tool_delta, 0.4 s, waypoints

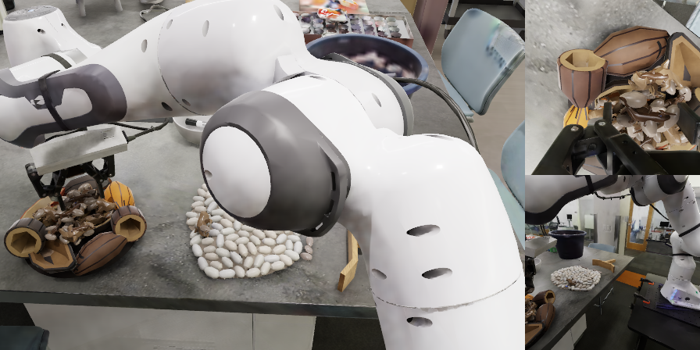R -322 592 619, -3 100 -3, -86 -4 -52, 66. Camera 717, 1 65 76, 100 -1 0

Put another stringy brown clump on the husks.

R493505528504499499501
